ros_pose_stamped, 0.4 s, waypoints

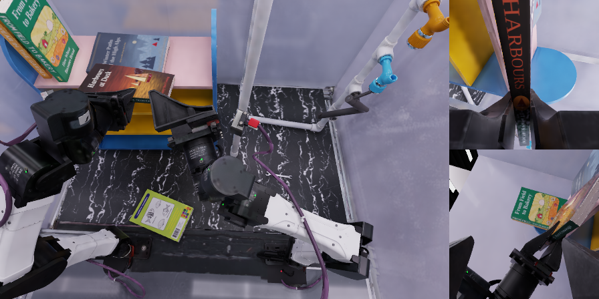R 237 74 538, 91 35 24, 28 -6 -96, 96. L 306 184 480, 95 3 -32, 33 -6 94, 14. Camera -28 -41 903, 44 0 -90, 4 -100 2
right_pose: {position: {x: 0.2370, y: 0.0740, z: 0.5376}, orientation: {x: -0.534, y: 0.308, z: -0.495, w: 0.612}}
right_gripper: {position: 0.0958}
left_pose: {position: {x: 0.3065, y: 0.1842, z: 0.4795}, orientation: {x: 0.586, y: 0.564, z: 0.432, w: 0.388}}
left_gripper: {position: 0.0135}

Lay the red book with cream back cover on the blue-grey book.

right_pose: {position: {x: 0.2524, y: 0.0604, z: 0.5115}, orientation: {x: -0.565, y: 0.314, z: -0.538, w: 0.541}}
right_gripper: {position: 0.0964}
left_pose: {position: {x: 0.3015, y: 0.1987, z: 0.5004}, orientation: {x: 0.537, y: 0.584, z: 0.450, w: 0.409}}
left_gripper: {position: 0.0000}
